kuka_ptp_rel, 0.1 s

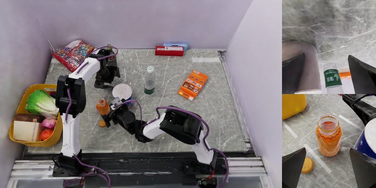R joints 66 121 54 60 20 2, 269 161 85, 69 71 -11, 72 -69 2, 85. L joints -14 127 105 -56 6 -88, 452 139 62, 18 -15 -97, 94 -26 22, 86. Camera -185 19 961, 53 -2 -85, -2 -100 2

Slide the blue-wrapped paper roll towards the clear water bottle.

R: GRIP(85.8)
L: PTP_REL {A1 -0.57, A2 0.00, A3 0.02, A4 0.16, A5 -0.04, A6 -0.69}
